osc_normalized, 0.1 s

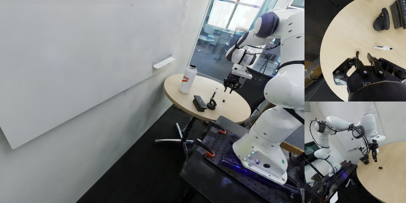R 566 246 103, -18 -6 -98, -37 93 1, 40. Camera -687 171 581, 72 43 -55, 60 -77 19

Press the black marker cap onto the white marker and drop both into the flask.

[0.015, -0.005, -0.025, -0.009, 0.045, -0.080, 0.09]
